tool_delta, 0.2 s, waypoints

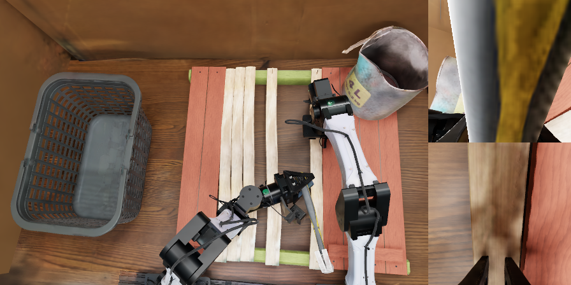R 183 1064 312, 0 100 5, 100 0 -6, 12. L 139 982 151, 94 4 33, 6 95 -29, 38. Camera 1128, -12 96 26, 99 13 0

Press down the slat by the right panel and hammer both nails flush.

R500503507500500500499 L497507495498498558462
